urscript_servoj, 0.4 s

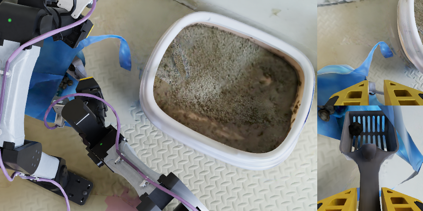R joints 70 112 71 10 29 -76, 261 239 133, 72 53 -45, 33 31 89, 21. L joints 13 90 110 -80 14 23, 347 266 313, 51 -13 -85, -24 -97 0, 11. Camera 39 -65 1136, 24 11 -97, 41 -91 0
servoj([1.2131, 1.9564, 1.2393, 0.1747, 0.5074, -1.3322]) # right
rq_move(197) # right
servoj([0.2205, 1.5767, 1.9134, -1.4049, 0.2403, 0.3969]) # left
rq_move(224) # left

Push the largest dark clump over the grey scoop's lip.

servoj([1.1753, 2.0203, 1.2072, 0.4147, 0.4777, -1.6833]) # right
rq_move(255) # right
rq_move(225) # left
